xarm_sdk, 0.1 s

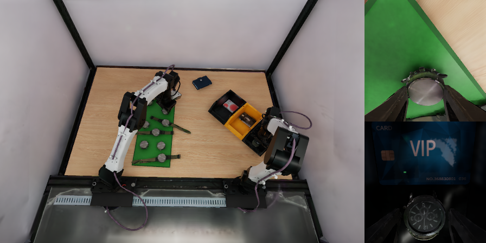R 245 -416 22, 14 -15 -98, -72 -69 0, 52. L 418 85 29, -2 1 -100, -67 -74 0, 39. Camera -203 19 972, 50 -2 -87, 1 -100 3
right.set_servo_cartesian([244.9, -415.8, 22.4, 179.9, -11.7, -46.3])
right.set_gripper_position(477)
left.set_servo_cartesian([418.3, 85.0, 29.0, 179.8, 1.4, -42.4])
left.set_gripper_position(353)

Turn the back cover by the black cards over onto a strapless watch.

right.set_servo_cartesian([245.1, -414.6, 22.3, 180.3, -11.8, -46.3])
right.set_gripper_position(346)
left.set_servo_cartesian([418.2, 84.9, 29.0, 179.8, 1.4, -42.4])
left.set_gripper_position(511)
